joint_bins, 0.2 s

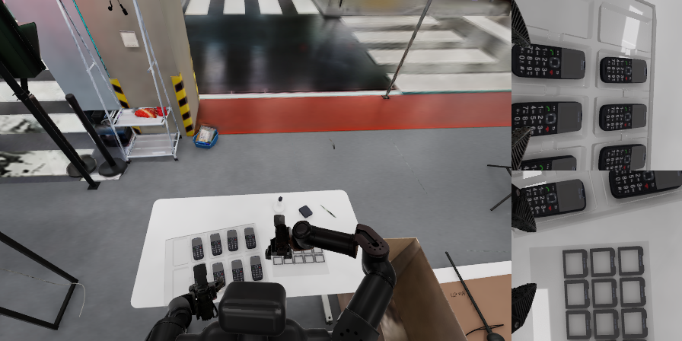R joints -87 -43 104 -105 -159 22 -70, 394 -125 108, 4 -1 -100, -3 -100 1, 60. L joints 22 33 -12 -144 79 43 79, 309 203 88, 57 14 -81, 24 -97 1, 85. Camera -55 1 1279, 65 -2 -76, -3 -100 1

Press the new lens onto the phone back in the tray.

128 128 128 128 128 128 128 165 131 128 127 125 126 127 128 228
